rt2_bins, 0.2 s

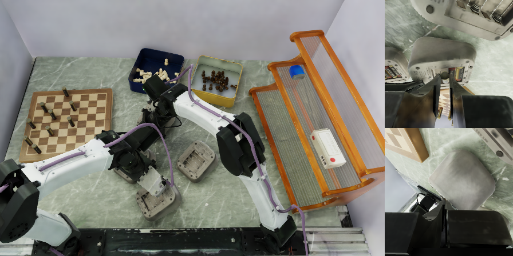R 292 115 81, -18 58 -79, -10 -81 -57, 0. L 228 125 74, 17 -17 -97, -76 60 -24, 14. Camera -171 -6 968, 51 -5 -86, -2 -100 5

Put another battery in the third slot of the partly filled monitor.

0 128 128 128 128 128 128 255 128 128 128 128 128 128 255
